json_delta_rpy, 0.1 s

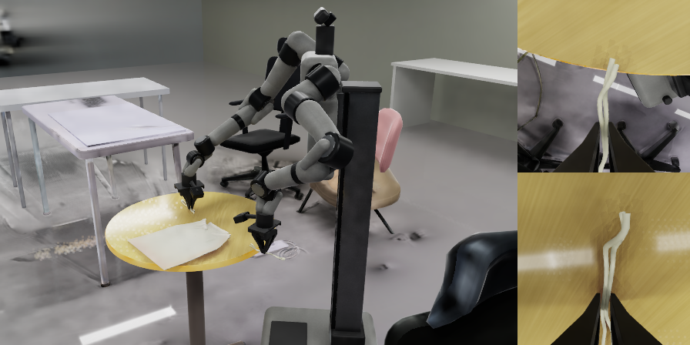R 516 -65 15, 0 0 -100, 86 52 0, 8. L 204 259 18, 2 -1 -100, -47 -88 0, 7. Base. Camera 87 1714 815, 9 -94 -34, -100 -9 0

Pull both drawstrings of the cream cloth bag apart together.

{"right": {"position": {"x": -0.3, "y": -0.1, "z": -1.2}, "rotation": {"roll": 0.2, "pitch": 0.2, "yaw": -0.2}, "grip": 0.00}, "left": {"position": {"x": 0.2, "y": 1.3, "z": -0.5}, "rotation": {"roll": 0.3, "pitch": 0.0, "yaw": -0.3}, "grip": 0.00}}
